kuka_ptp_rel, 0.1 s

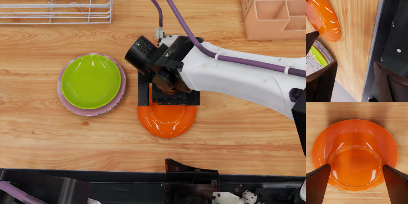R joints 53 112 77 -44 13 52, 241 -11 34, 30 0 -95, 0 -100 0, 84. L joints -99 118 79 -58 -41 -10, 59 -19 56, 66 -1 -75, -75 1 -66, 56. Camera -8 14 698, 35 2 -94, 1 -100 -1

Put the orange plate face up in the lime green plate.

R: PTP_REL {A1 -0.01, A2 -0.14, A3 0.24, A4 -0.28, A5 0.08, A6 -0.03}
L: PTP_REL {A1 0.00, A2 0.07, A3 0.04, A4 0.02, A5 -0.06, A6 -0.07}
L: GRIP(56.2)
